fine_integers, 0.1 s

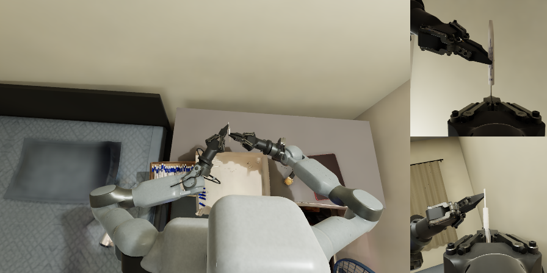R 467 -62 302, 23 96 17, 95 -19 -24, 9. L 480 -43 370, 84 -50 20, 54 80 -26, 1. Camera 68 44 1289, 36 1 -93, 4 -100 1
46687,-6243,30186,-13038,-7895,-12792,879,47976,-4303,36986,1871,13908,-6807,138

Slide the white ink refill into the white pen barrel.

46684,-6244,30174,-13034,-7894,-12794,0,47895,-4255,36270,1829,13955,-6801,0
